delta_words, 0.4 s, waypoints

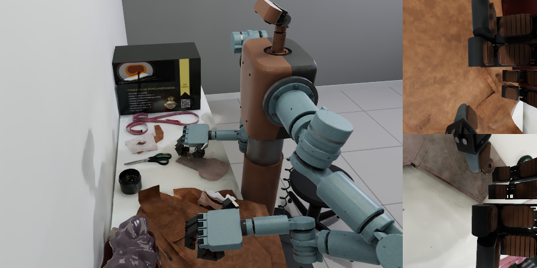R -59 913 1167, 1 98 18, 88 7 -48, 16, tips -70 -80 101, -73 -110 110, -47 -111 104, -14 -81 61, 5 -92 53. L 20 793 623, 6 97 25, -92 15 -36, 60, tips -74 72 109, -83 141 115, -60 154 113, -12 83 61, 8 92 53. Camera 943, 0 56 83, 100 0 0

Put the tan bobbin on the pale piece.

R down 17 away 1 tipaway 0 open 5t499500501i500500500m498496503r500500500l500500500 L left 1 up 1 near 1 tipaway 0 open 1t500501499i500499500m500500500r500500500
